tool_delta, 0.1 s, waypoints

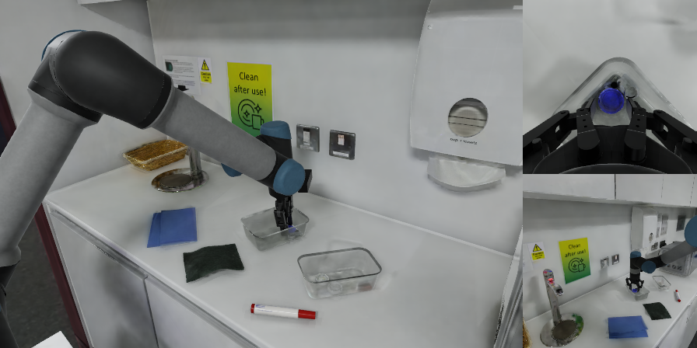R 54 548 853, 10 100 -1, -26 1 -97, 46. Camera 573, -1 41 91, 100 3 0

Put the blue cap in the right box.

R500500500500499500460
